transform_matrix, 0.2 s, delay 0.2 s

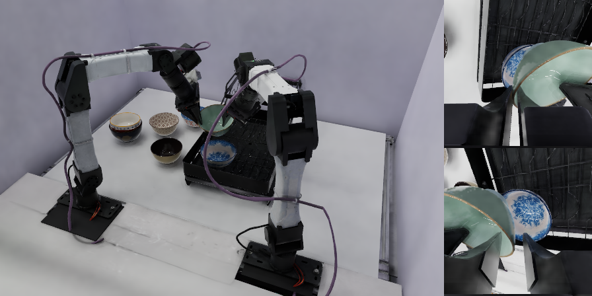R 297 -49 207, 35 34 -88, -20 -88 -42, 29. L 295 57 206, 35 -33 -88, 23 -88 42, 6. Camera -584 -359 820, 75 29 -60, 36 -93 0
right matrix: 0.916 -0.203 0.347 0.297 -0.323 -0.884 0.337 -0.049 0.238 -0.421 -0.875 0.207; gripper: 0.029
left matrix: 0.906 0.232 0.354 0.295 0.352 -0.877 -0.326 0.057 0.235 0.420 -0.877 0.206; gripper: 0.006

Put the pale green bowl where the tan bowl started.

right matrix: 0.916 -0.203 0.347 0.298 -0.323 -0.885 0.335 -0.050 0.239 -0.419 -0.876 0.208; gripper: 0.000
left matrix: 0.907 0.235 0.349 0.295 0.352 -0.879 -0.322 0.057 0.231 0.415 -0.880 0.204; gripper: 0.000
